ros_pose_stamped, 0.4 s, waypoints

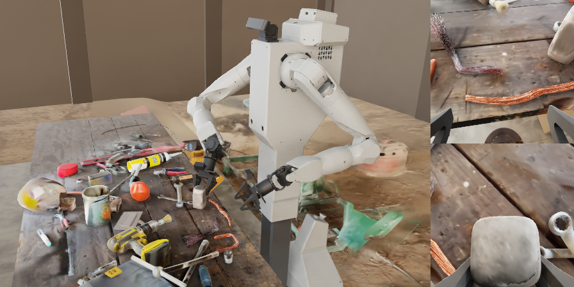R 474 169 67, 44 46 -77, 72 -70 0, 50. L 363 328 74, 86 -15 -49, -17 -99 0, 89. Camera 978 1692 871, -33 -88 -34, -94 35 0
right_pose: {position: {x: 0.4735, y: 0.1687, z: 0.0666}, orientation: {x: -0.867, y: -0.367, z: -0.310, w: 0.132}}
right_gripper: {position: 0.0502}
left_pose: {position: {x: 0.3632, y: 0.3277, z: 0.0736}, orientation: {x: 0.859, y: -0.075, z: 0.504, w: 0.042}}
left_gripper: {position: 0.0889}

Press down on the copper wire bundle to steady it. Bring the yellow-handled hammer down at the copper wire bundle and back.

right_pose: {position: {x: 0.4687, y: 0.1678, z: 0.0613}, orientation: {x: -0.867, y: -0.373, z: -0.305, w: 0.129}}
right_gripper: {position: 0.0090}
left_pose: {position: {x: 0.3639, y: 0.3263, z: 0.0802}, orientation: {x: 0.854, y: -0.074, z: 0.513, w: 0.043}}
left_gripper: {position: 0.0900}
